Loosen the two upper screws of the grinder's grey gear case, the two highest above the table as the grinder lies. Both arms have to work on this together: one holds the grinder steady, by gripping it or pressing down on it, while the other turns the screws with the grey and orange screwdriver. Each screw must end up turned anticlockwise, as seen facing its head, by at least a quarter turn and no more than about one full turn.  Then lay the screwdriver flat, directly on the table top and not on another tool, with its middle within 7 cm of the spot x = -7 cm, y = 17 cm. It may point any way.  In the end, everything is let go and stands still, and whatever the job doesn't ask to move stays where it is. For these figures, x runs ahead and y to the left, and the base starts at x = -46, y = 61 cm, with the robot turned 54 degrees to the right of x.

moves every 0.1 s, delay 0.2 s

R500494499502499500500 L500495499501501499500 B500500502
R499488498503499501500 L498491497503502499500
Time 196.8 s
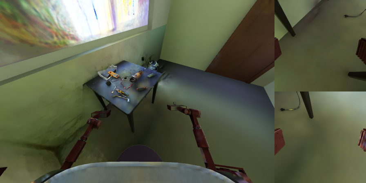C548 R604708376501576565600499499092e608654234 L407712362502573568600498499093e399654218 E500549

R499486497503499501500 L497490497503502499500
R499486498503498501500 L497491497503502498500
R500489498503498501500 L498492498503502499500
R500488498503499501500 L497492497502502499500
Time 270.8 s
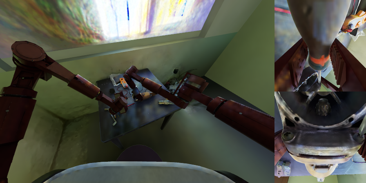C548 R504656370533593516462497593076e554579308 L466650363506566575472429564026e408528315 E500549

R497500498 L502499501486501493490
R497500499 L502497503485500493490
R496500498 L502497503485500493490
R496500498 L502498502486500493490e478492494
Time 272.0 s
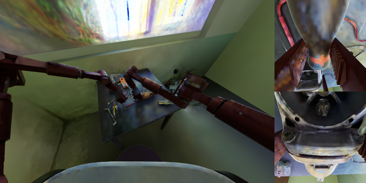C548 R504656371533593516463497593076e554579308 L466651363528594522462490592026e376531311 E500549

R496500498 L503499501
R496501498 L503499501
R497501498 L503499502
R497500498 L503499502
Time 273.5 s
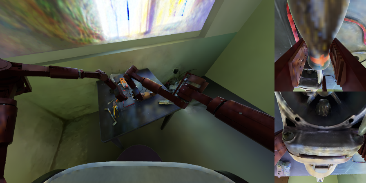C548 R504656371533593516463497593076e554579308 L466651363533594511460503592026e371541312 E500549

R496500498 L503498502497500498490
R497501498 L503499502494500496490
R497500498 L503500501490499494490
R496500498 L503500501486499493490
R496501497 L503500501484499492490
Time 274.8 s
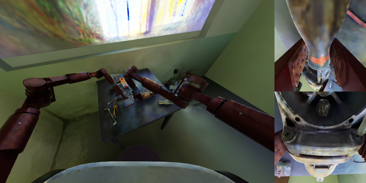C548 R504656371533593516463497593076e554579308 L467651363553577465468557575026e379567316 E500549

R496501498 L504501501484499493490
R497500498 L504501501491499497490
R497500497 L505501500
R497501498 L503500501
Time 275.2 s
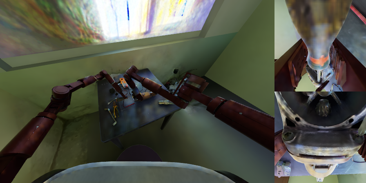C548 R504656371533593516463497593076e554579308 L467651363560562450474575561026e394580317 E500549

R496501498 L503500502
R496500498 L502500502
R496500498 L503501501
R496501497 L503500501
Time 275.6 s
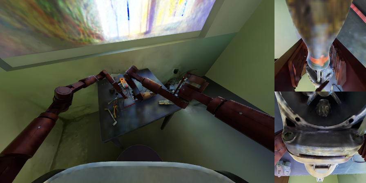C548 R504656371533593516463497593076e554579308 L467651363560562449474575560026e396581317 E500549

R496501498 L502500501
R496500498 L502500502
R496500498 L503500502
R496501498 L502500502
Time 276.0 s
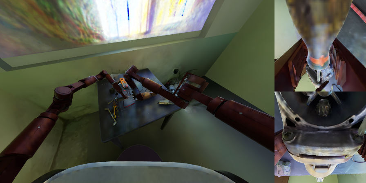C548 R504656371533593516463497593076e554579308 L467651363560562449474575560026e396581317 E500549

R496501497 L502500502
R496500498 L503500501
R496500498 L503500501
R496501497 L502500502
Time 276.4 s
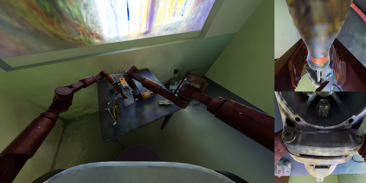C548 R504656371533593516463497593076e554579308 L467651363560562449474575560026e395581317 E500549

R498501499499498501517 L498501499
R501500500500498501517 L495502495
R499500499500499501510 L491501496 B500499494
L487501494 B500499494
L488500494
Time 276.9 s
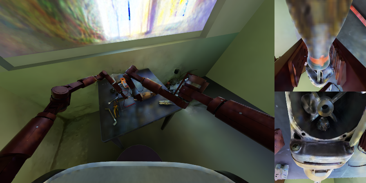C548 R501655370529594517460496591093e555579309 L467651362561562450473575560026e392580317 E500549

L490498492501503499490
L492497490502506497490
L493497489502507497490
L494498491502505498490
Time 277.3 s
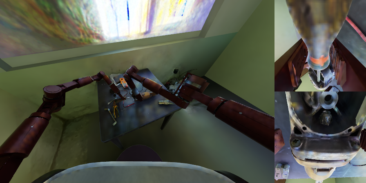C548 R501655370530594516460497592093e555580309 L463651359560562449476575562026e385578316 E500549

L495498490502506498490
L495497488502508498490
L495496488502508497490
L496497489503508497490
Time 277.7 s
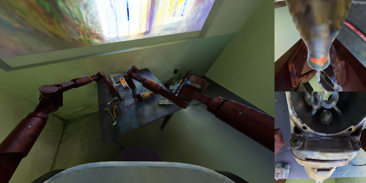C548 R501655370530594516460497591093e555580309 L460649354557561445486573567026e382576315 E500549

R500495500 L496497488503508498490
R501490500 L496497488502508497490
R500488500 L496497488502509497490
R500490500 L497498489502508498490
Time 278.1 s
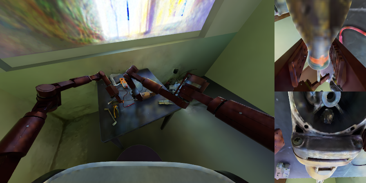C548 R502655369530594516460497592093e556579309 L458648349553561441497571570026e380575315 E500549

R500490500 L498499490503508497490
R501488501 L499499490503509497490
R501486501 L499499490503510497490
R501491500 L499500494502507498490
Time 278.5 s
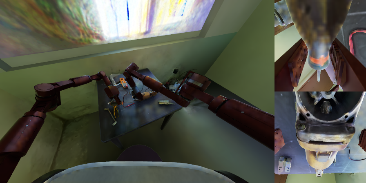C548 R502650370530594516460497592093e556577310 L457647345548561437509568573026e380574315 E500549

R503492501 L500501495501505498490
R506489502 L500501495502507497490
R506488503 L500501495502507498490
R506489503 L500501494502507498490
